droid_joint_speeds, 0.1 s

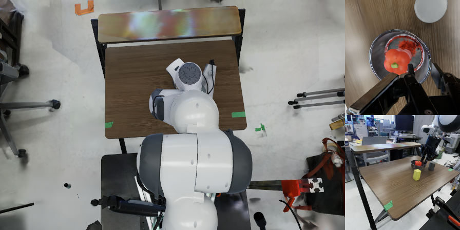R joints -7 26 2 -131 -4 171 -84, 589 -49 69, 24 -2 -97, -96 14 -25, 32. Camera 159 16 1158, 28 0 -96, -3 -100 0

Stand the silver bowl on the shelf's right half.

[0.01, -0.01, -0.02, -0.13, -0.05, 0.21, -0.02, 0.65]
